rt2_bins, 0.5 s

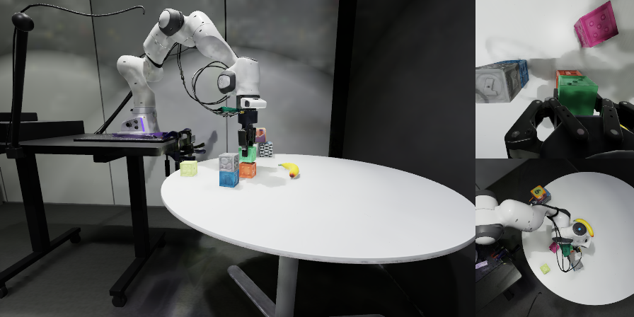R 569 -367 91, 0 0 -100, 32 95 0, 54. Camera 582 -1221 245, -6 98 -20, 100 6 0

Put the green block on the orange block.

0 128 128 128 128 128 128 214
